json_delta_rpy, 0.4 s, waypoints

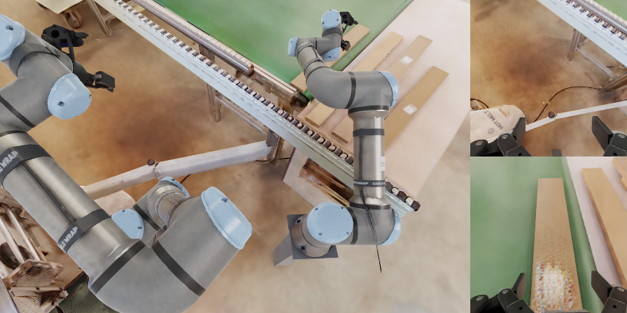R 947 -595 94, 44 -46 -77, -72 -69 0, 87. L 367 368 423, 46 1 -89, 2 -100 0, 88. Camera -166 -24 962, 48 -1 -88, -4 -100 -1

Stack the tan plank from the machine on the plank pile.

{"right": {"position": {"x": 4.0, "y": 0.0, "z": -65.5}, "rotation": {"roll": 0.0, "pitch": -0.1, "yaw": 0.0}, "grip": 1.00}}
